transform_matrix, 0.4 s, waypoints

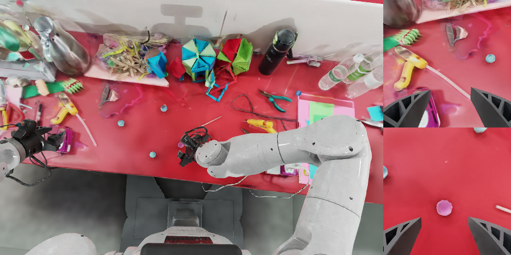R 322 9 62, 31 39 -87, 79 -62 0, 53. L 336 460 193, 55 -15 -82, -27 -96 -1, 58. Camera 154 10 967, 27 -2 -96, 3 -100 3
right matrix: 0.536 0.785 0.311 0.322 0.681 -0.619 0.391 0.009 0.499 0.002 -0.866 0.062; gripper: 0.053
left matrix: 0.786 -0.275 0.554 0.336 -0.229 -0.961 -0.153 0.460 0.574 -0.007 -0.819 0.193; gripper: 0.058

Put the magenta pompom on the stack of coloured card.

right matrix: 0.533 0.787 0.311 0.340 0.681 -0.617 0.394 0.031 0.502 0.002 -0.865 0.016; gripper: 0.052
left matrix: 0.786 -0.274 0.554 0.336 -0.228 -0.962 -0.151 0.460 0.575 -0.007 -0.818 0.193
